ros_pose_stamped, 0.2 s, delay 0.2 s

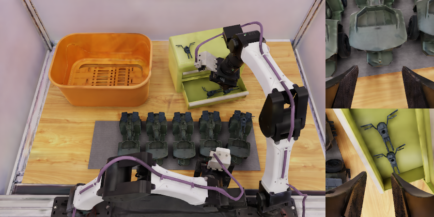R 424 -194 142, 13 29 -95, 99 -13 9, 35. L 133 -130 54, 90 -12 -42, -15 -99 -3, 65. Camera -183 21 969, 51 2 -86, 1 -100 -1
right_pose: {position: {x: 0.4236, y: -0.1938, z: 0.1417}, orientation: {x: -0.737, y: -0.657, z: -0.144, w: 0.065}}
right_gripper: {position: 0.0353}
left_pose: {position: {x: 0.1327, y: -0.1301, z: 0.0537}, orientation: {x: 0.840, y: -0.071, z: 0.538, w: 0.028}}
left_gripper: {position: 0.0652}

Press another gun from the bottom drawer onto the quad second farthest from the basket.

right_pose: {position: {x: 0.4376, y: -0.1665, z: 0.1245}, orientation: {x: -0.625, y: -0.768, z: -0.117, w: 0.076}}
right_gripper: {position: 0.0352}
left_pose: {position: {x: 0.1336, y: -0.1300, z: 0.0602}, orientation: {x: 0.838, y: -0.066, z: 0.540, w: 0.032}}
left_gripper: {position: 0.0661}
